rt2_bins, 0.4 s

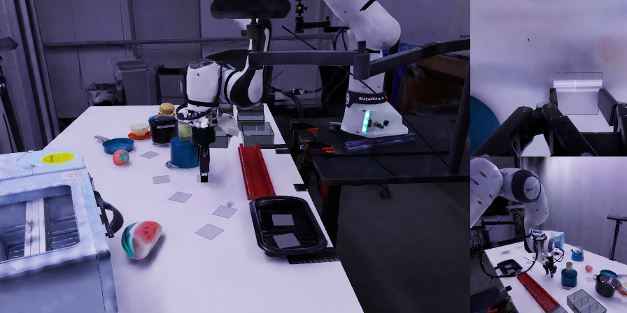R 546 204 15, 1 0 -100, -8 100 0, 48. Camera 500 1313 534, -4 -92 -38, -100 5 0

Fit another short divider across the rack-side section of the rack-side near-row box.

0 135 114 185 128 128 128 154
